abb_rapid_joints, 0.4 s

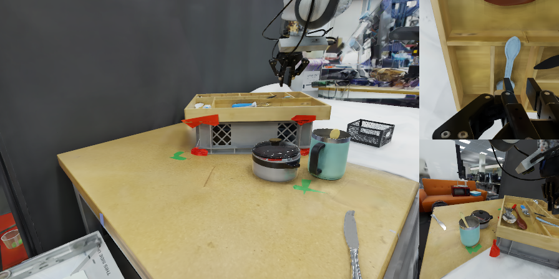R joints -19 27 -2 -106 -21 149 49, 659 -272 209, 20 -28 -94, 81 58 0, 24. Camera 323 564 304, 61 -72 -34, -77 -64 -4
MoveAbsJ [-19.0,27.2,-1.7,-106.1,-21.0,149.1,48.9], vmax, fine, tool0;
g_MoveTo 23.5;

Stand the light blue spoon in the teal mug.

MoveAbsJ [-19.3,30.5,-2.1,-104.2,-21.0,150.5,48.8], vmax, fine, tool0;
g_MoveTo 23.0;
